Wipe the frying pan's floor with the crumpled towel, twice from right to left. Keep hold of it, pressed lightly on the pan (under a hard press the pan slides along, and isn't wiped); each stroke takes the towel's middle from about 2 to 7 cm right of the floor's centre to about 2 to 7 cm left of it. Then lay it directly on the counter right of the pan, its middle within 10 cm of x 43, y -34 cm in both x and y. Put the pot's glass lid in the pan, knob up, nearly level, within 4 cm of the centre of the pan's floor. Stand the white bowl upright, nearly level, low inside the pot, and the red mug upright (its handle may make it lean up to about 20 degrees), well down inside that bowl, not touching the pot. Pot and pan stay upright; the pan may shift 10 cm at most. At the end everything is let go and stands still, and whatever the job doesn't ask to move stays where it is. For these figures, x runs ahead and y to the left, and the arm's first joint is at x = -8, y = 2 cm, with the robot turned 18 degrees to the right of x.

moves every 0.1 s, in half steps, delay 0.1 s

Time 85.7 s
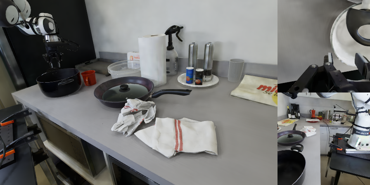C526 R344581532493599488431487429045e356487423

R502544512
R499538511
R497530513
R499528511
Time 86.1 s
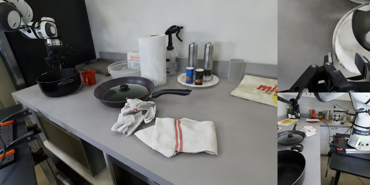C526 R344586531493599488430486430045e356490423

R499528511
R501532510
R499534508
R499532508
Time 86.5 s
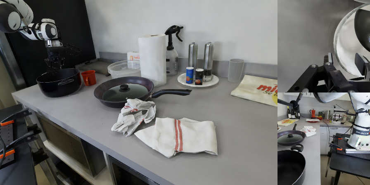C526 R344588531493599488430486430045e356491423

R499528508
R499522508
R499516508
R499514508
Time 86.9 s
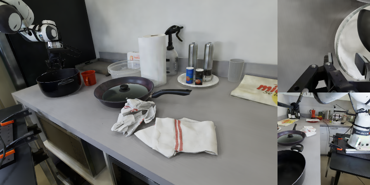C526 R344589531493599488430486430045e355492423

R499514508
R499514508
R499514508
R499510508
R499506508
